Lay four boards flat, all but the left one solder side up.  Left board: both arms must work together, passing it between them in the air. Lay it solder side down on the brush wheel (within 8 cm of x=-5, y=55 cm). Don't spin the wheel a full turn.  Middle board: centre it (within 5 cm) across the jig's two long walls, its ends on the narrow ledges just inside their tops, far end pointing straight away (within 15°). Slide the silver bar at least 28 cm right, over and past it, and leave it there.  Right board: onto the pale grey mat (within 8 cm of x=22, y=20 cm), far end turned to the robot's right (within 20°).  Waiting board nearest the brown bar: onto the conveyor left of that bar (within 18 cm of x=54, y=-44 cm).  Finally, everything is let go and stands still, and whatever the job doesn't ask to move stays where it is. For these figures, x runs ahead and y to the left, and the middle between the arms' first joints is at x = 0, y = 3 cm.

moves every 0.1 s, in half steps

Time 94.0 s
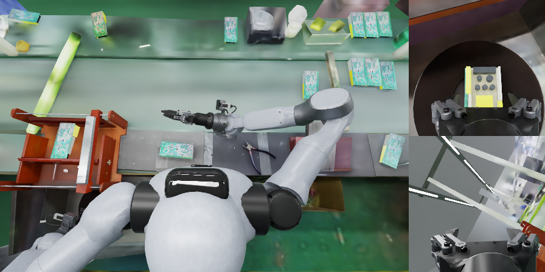C575 R458667316406465506472583549089e601640307 L369763225511593534594501466089e389609178

L496442496
L495440491
L495442489
L493442489
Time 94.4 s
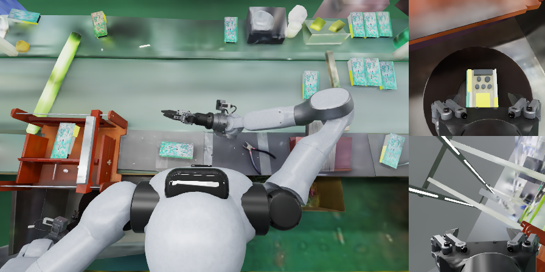C575 R458667316406465506472583549089e601640307 L368753223511593534594501466089e395601178

L493442489e526448517
L495464493e513466515
L498488496
L502498504
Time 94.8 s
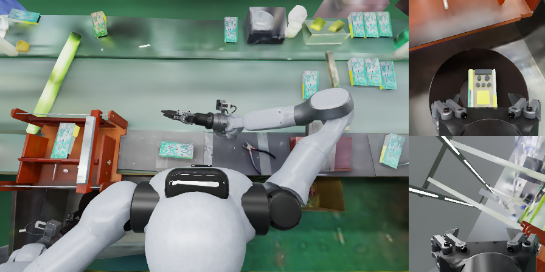C575 R458667316406465506472583549089e601640307 L367746222511593534594502466089e398595181

L502498504
L500498504
hold
hold
